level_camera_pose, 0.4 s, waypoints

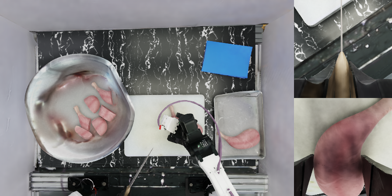R 166 816 -163, -25 96 9, 37 1 93, 78. L -93 747 -428, 42 64 65, 84 0 -54, 20. Camera 852, -1 100 -2, 100 1 0
R541704209475596509537501593078 L477687143542564565584500446020

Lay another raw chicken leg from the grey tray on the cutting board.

R538705210468594510533501594038 L477687143541564565584501446000
